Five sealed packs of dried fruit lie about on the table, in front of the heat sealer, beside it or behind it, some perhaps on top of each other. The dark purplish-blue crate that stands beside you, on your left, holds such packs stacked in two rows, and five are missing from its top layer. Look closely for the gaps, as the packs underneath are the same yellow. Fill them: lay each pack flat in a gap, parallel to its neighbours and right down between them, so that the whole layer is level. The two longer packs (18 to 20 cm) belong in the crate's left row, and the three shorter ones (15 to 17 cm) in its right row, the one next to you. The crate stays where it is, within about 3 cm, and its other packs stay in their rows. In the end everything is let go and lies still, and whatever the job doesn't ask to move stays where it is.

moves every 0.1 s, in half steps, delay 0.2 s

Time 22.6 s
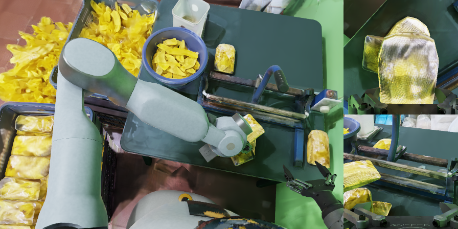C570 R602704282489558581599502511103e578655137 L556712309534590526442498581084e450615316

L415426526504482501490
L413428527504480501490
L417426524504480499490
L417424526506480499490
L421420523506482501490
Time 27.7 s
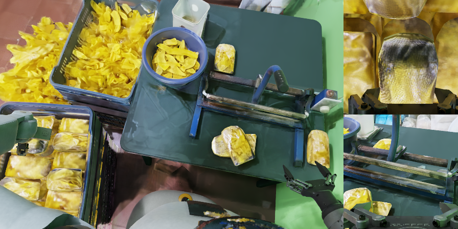C570 R602704282489558581599502511103e578655137 L346765312456590502494499400083e381616268

L498508502
Le506498511
L502490502
L500478500
L504468497
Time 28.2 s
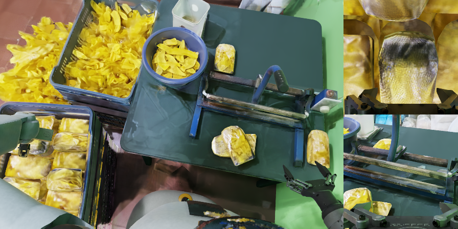C570 R602704282489558581599502511103e578655137 L345765313456590502493499400090e382616269

L505462495
L510430500
L514402502
L549402512498504498513
L578414519494510499513
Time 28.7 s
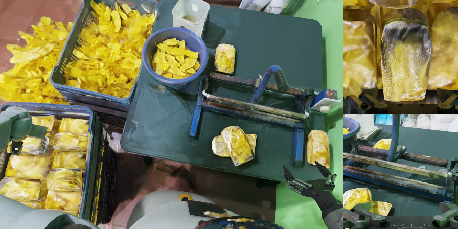C570 R602704282489558581599502511103e578655137 L344750312454589501493497400090e378612260

L600424528490516502510
L606432527487516504500
L606434527483520507500
L602434526481522509500
L597434520481522509500
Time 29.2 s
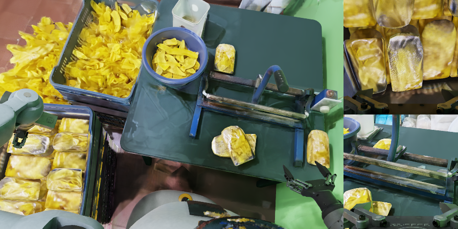C570 R602704282489558581599502511103e578655137 L367729316449586495481483403103e377607255

L596432518479524510500
L592426515481522507500e553430584
L590422517483520507500e563420583
L548450510489512506500
L514486502496504503500
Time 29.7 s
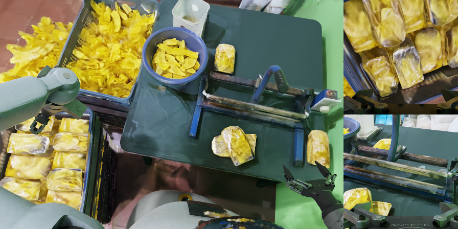C570 R602704282489558581599502511103e578655137 L388712321443582491467468411103e385597271

L499502492
L499502494
L499502496
L499502496
hold
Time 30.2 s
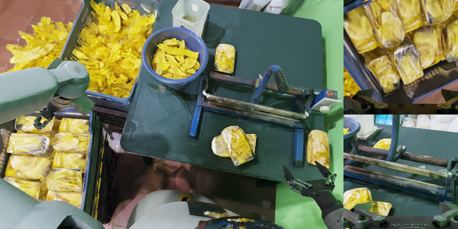C570 R602704282489558581599502511103e578655137 L390710321442581492466466412103e389592276

hold
L508500509500504500500e505498507
L531500537502512498500e521496529
L572502577503522495500e542496556
L619508608505530491500e564502581
L678526616503538483500e586514599
